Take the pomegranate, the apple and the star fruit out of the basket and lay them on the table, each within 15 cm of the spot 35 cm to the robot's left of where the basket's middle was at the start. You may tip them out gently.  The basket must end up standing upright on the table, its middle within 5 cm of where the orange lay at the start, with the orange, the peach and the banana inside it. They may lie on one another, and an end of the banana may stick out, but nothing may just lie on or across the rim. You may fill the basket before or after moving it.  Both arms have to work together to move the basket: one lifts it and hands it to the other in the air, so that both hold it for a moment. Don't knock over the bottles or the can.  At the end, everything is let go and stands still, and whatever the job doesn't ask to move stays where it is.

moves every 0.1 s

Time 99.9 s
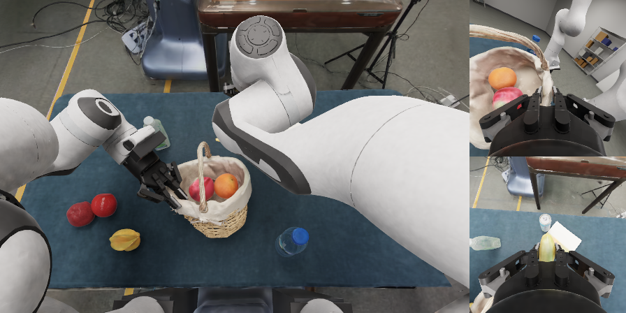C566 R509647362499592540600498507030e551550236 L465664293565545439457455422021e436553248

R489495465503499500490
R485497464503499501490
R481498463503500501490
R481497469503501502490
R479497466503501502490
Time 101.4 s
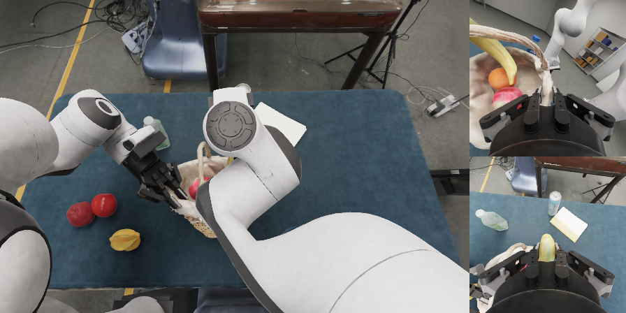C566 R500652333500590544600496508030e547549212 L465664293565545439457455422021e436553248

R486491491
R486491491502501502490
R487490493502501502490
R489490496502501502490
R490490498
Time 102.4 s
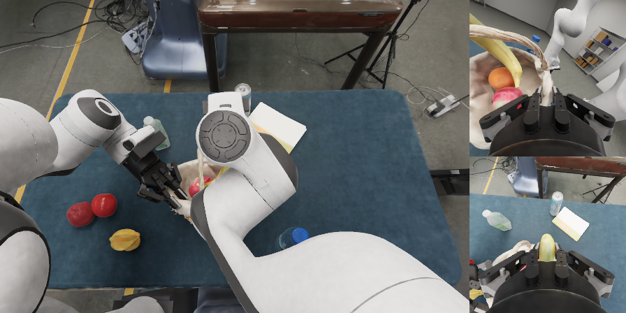C566 R497651331499589546600498507030e547549209 L465664293565545439457455422021e436553247

R498498501
hold
hold
hold
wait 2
R500501501
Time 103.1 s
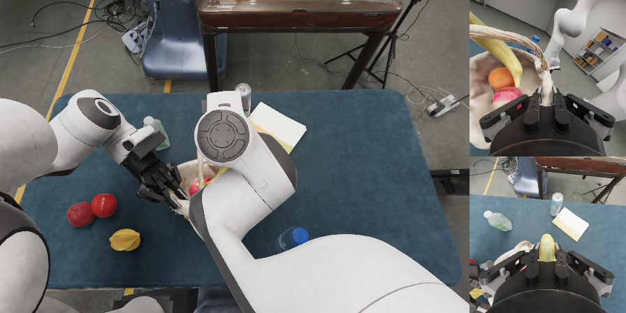C566 R496650331499589546600498507030e547549208 L465664293565545439457455421021e436553247

R499502501
R499502501
R499502501
R499502501
R499502502
R499502502
R499502502
R499502501
R499501501
hold
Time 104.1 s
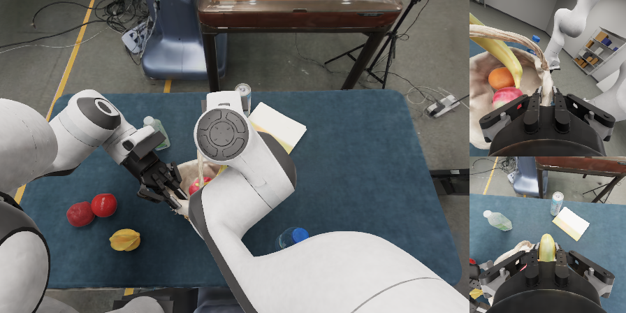C566 R496650331499589545600498507030e547549209 L465664293565545439457455421021e436553247

hold
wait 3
R502506496
R502512492
R504519486
R505525480
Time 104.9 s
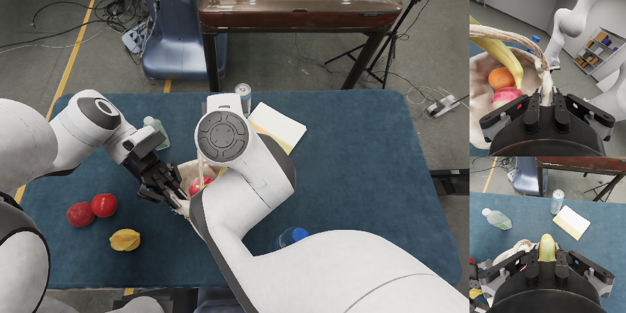C566 R496653329499590544600498507030e547549209 L465664293565545439457455422021e436553247

R506528476
R507528473
R508526473502501499490
R508523474503501499490
R508516479503501498490
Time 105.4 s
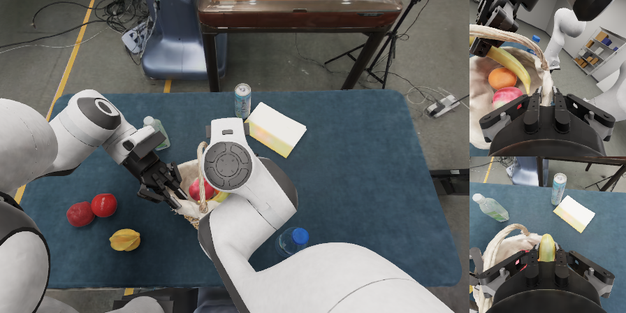C566 R497663321498591542600499507030e546549209 L465664293565545439457455421021e436553247

R509510485504501498490
R510503491504501498520
R510499495504501498520
R510498496504501498520
R510497496504501498513
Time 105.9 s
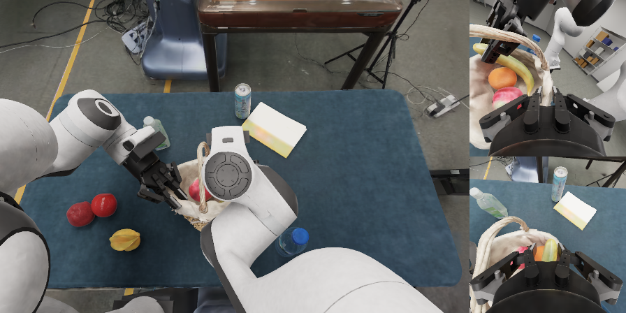C566 R497666319498591542600499506049e546549209 L464665293565545439458455421021e436553247

R509497497504500498500
R509497497504500498500
R509497497504500498500
R508496497504501498500
R506496498503501498500
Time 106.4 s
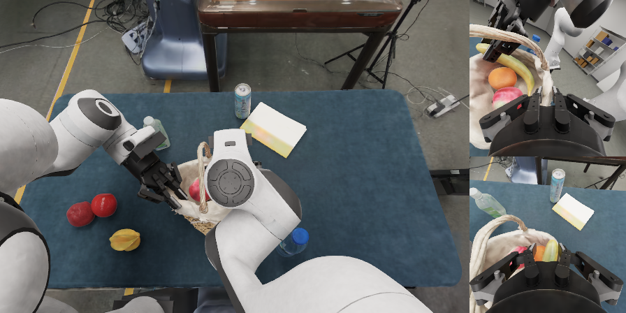C566 R499665318499589545600498506050e545550206 L465664293565545439457455421021e436553247

R503497499
hold
hold
R500490503
R501480504
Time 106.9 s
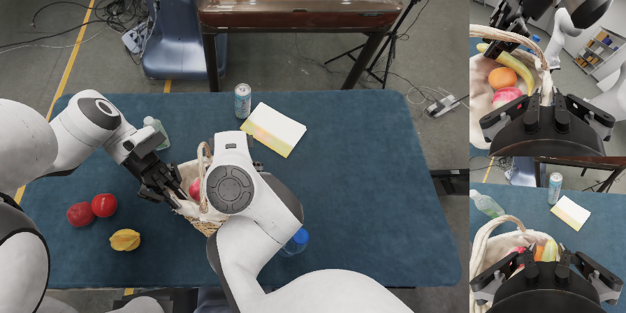C566 R500664318501588547600496505050e545550203 L465664293565545439457455421021e436553247

R502466508
R501454511
R497462507498498501500
R500462506496499502500
R504463505495500503500
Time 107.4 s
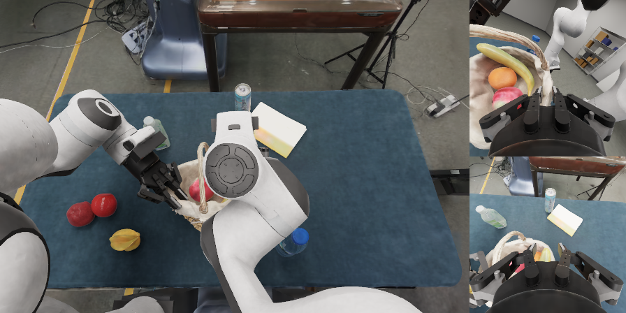C566 R503650323503587548600496502050e549551197 L465664293565545439457455421021e436553247

R504472503494500502500
R511472503494502503500 L507501504502502500490
R517472501493505504500 L513503506503504500490
R523470500492507505500 L519504509505505500490
R529470500491508506535 L530508514508508500490
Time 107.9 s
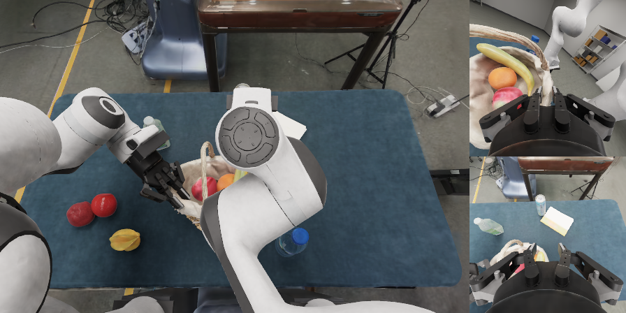C566 R511639325506589545600497492051e551552193 L467664293563546438455456422021e437553247

R531472500491509506535 L539512518511509500490
R533475500491509507533 L544515521514510500490
R521484500492506506521 L534514517511508500490
R525490502492507506510 L534515518511509500490
R529495503491508506500 L535517520512509500490
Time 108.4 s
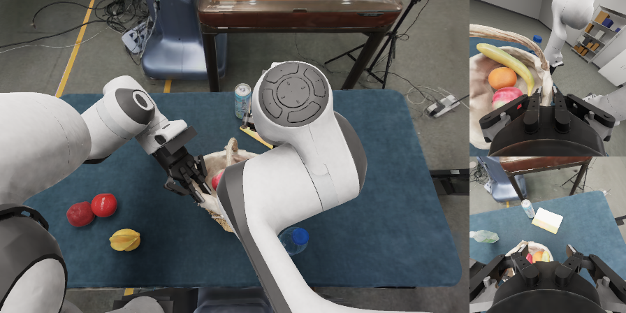C566 R525631326509592539597500478085e553553190 L480665297556554437447465423021e440553247

R536497504490510507500 L540520524513510499490
R527498504492507507500 L533519520510508499490
R527499505492508507500 L535521520510509500490
R529502505492509508500 L537524522511510500490
R534504506491511508500 L542526526513511500490
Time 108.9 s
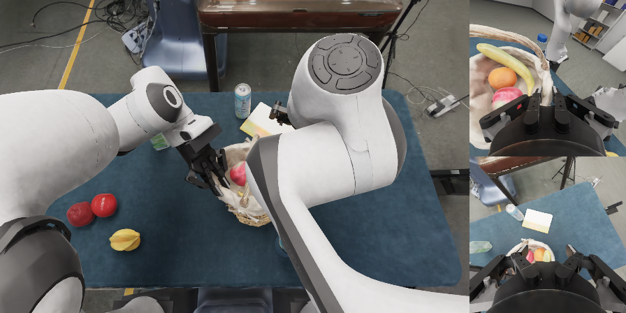C566 R539630327511594533593502463085e553553190 L493667302549563439439475425021e445554247

R525504507492509508500 L535524522510509500490
R526505509491509508500 L536524522509509500490
R527506511491511509500 L535525522509509499490
R532508513490513509500 L538526524510510499490
R523508513491510509500 L531524520508508499490
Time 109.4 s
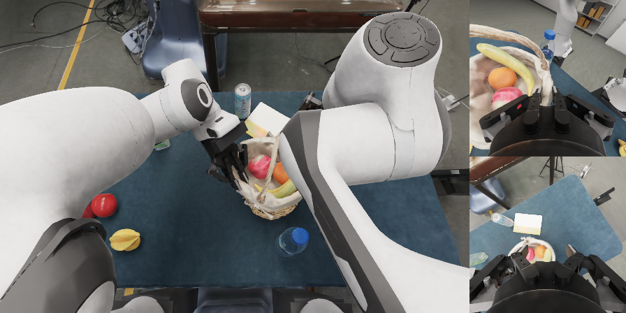C566 R554629327512596526586503449085e552552193 L505670307542570442431483429021e450556250

R525509515491510509500 L529525518507507499490
R528510516491511509500 L528527517506506499490
R533510516490513509500 L528529517506505499490
R525509515491509508500 L523526514504504499490
R523509515492509508500 L523528513503503499490
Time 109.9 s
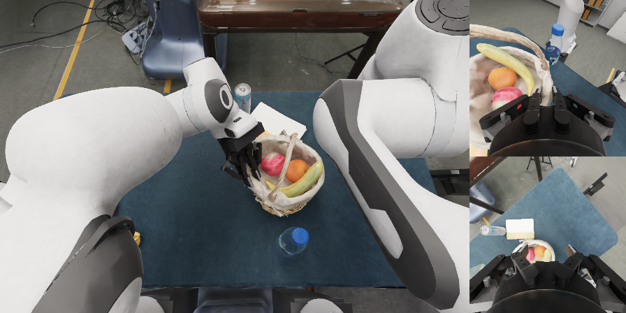C566 R567630329511598519577504437085e553550199 L512673310539573444428486432021e455558253

R520509515492508508500 L522529512503503499490
R519509514493508508500 L521529513503502499490
R518508513493507507500 L520528512503502499490
R515508513494506507500 L517528511502502498490
R511508512494505507500 L514527510502502498490
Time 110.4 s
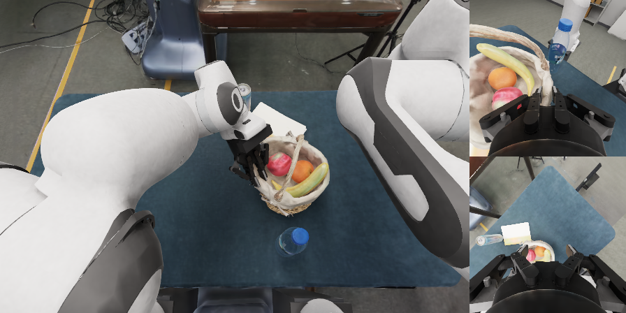C566 R576630331509599514570504429085e554549204 L517677312538574444427487433021e458561255

R508508511494504506500 L512526509502502498490
R506508511495503506500 L510525508
R504508511495502506500 L510524508
R501508510495501506500 L509524508
R499508510496500506500 L508525508
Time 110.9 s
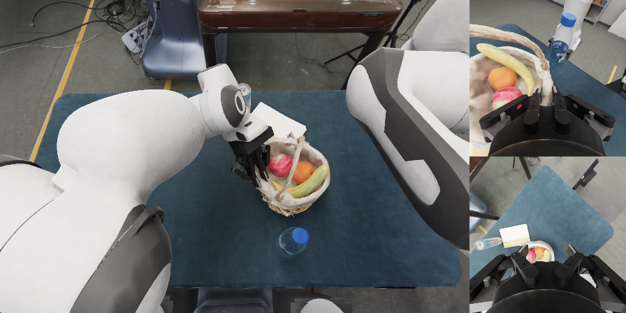C566 R579630332509599512567503426085e555549207 L518680312538574444427487433021e460562257

R497508509496500505500 L508524507
R497509509496500505500 L508522507
R496509509496500505500 L508520507
R496509509496499505500 L508518507
R496508509497499505500 L507517507
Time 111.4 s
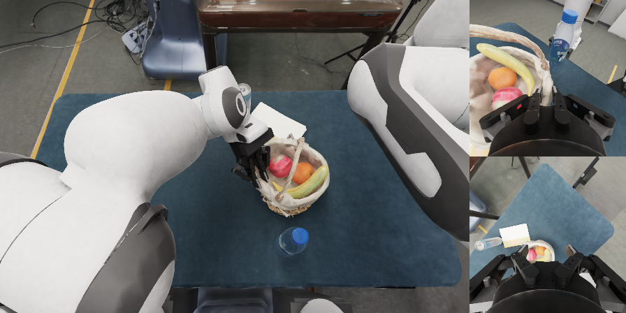C566 R579631332507599511567503426085e555548208 L518682312538574444426488433021e461563258

R497507507497499504500 L507517507
R498505505498498503500 L506516506
R498502502 L504512504
R498500499 L502507503
R498498497 L501507503
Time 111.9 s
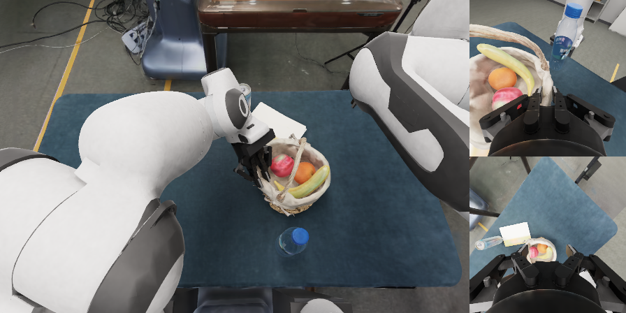C566 R579633335504600508567503426085e557548213 L520685313538574445426489434021e462564259

R498497496 L501506502
R499497496 L501506502
R500497496 L501506502
R500497496 L501506502
R500498496 L501506502
R500498496 L501506502
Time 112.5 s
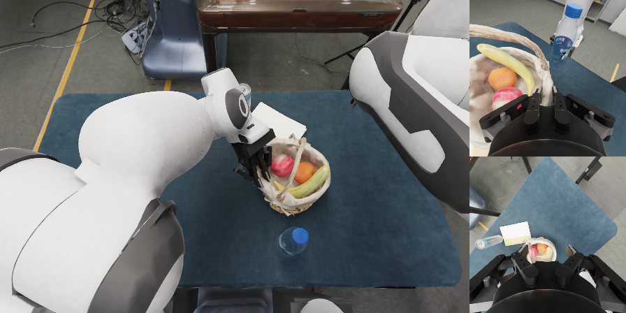C566 R578632335504600508568504427085e557548213 L520685313538574445426489434021e462564259

R500499497 L501506502
R500501497 L501506502
R500503497 L501506502
R500503498 L501506502
R500503499 L501506502
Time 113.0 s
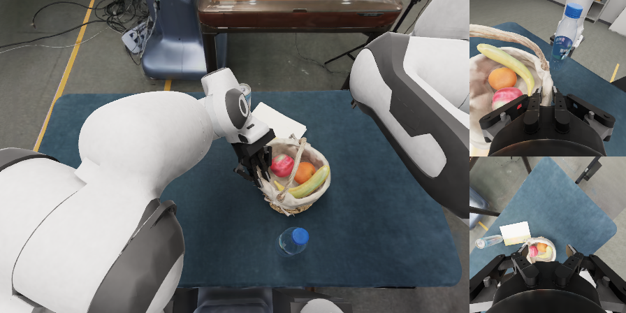C566 R578632334504600508568503426085e556548212 L520685313538574445426489434021e462564259

L501506502
L501506502
L501506502
L501506502
L501506502
L501506502
L501506502
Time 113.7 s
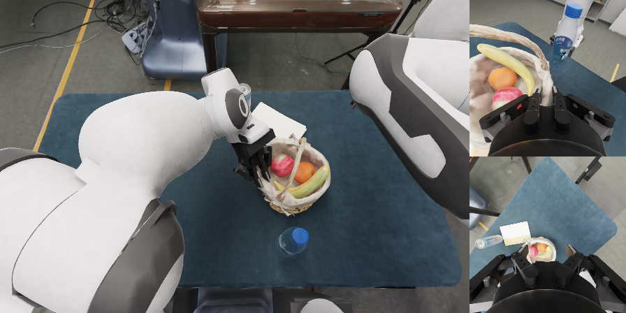C566 R578632334504600509568504426085e556548212 L520685313538574445426489434021e462564259

L501506502
L501506502
L501506502500500500534
L501506502500500500534
L501506502500500500534
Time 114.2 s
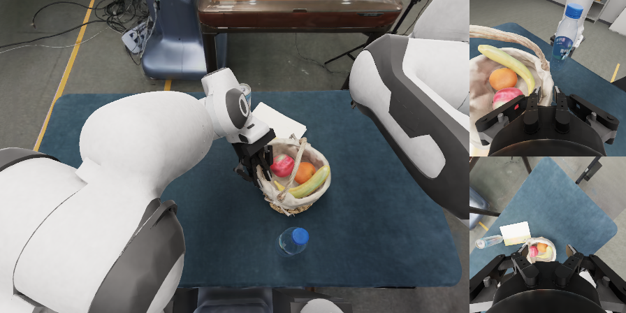C566 R578632334504600509568504427085e556548212 L520685314539574445426490434036e463565259

L499506502500500501525
L497504500500500501513
L497501500
L497498499
L498497499
